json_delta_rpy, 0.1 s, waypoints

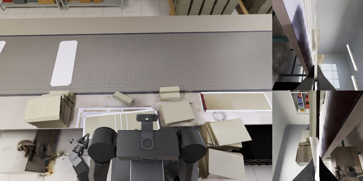R 197 50 30, 78 62 -2, -2 -1 -100, 2. L 162 410 41, 91 -41 -2, 2 -1 100, 2. Camera -159 43 1249, 50 0 -86, 0 -100 -1

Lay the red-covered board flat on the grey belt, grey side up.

{"right": {"position": {"x": -0.4, "y": 0.0, "z": 8.9}, "rotation": {"roll": 1.1, "pitch": -1.2, "yaw": -0.3}, "grip": 0.00}, "left": {"position": {"x": 5.3, "y": 1.4, "z": 2.8}, "rotation": {"roll": 0.2, "pitch": -0.6, "yaw": 0.5}, "grip": 0.00}}
